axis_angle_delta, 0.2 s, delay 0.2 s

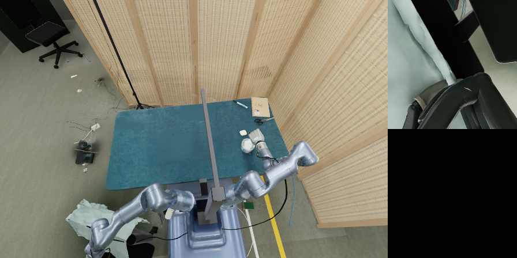R 354 -401 195, -1 0 -100, 97 23 0, 93, tips -42 78 131, -47 159 132, -52 85 92, -53 85 63, -65 89 49. L -193 639 14, 56 -16 -81, -46 75 -47, 10, tips 7 92 111, 28 109 141, 33 71 96, 41 79 75, 56 80 64. Camera -157 47 1321, 50 -2 -86, -9 -100 -3

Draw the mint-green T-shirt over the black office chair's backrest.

right position: 0.0 0.0 0.0; gripper: 9.8; thumb: 0.0 0.1 0.0; index: 0.0 -0.1 0.0
left position: 0.9 -0.4 -0.8; rotation: -0.42 -0.91 0.01 1.0; gripper: 0.0; thumb: 0.0 0.0 0.0; index: 0.0 0.0 0.0
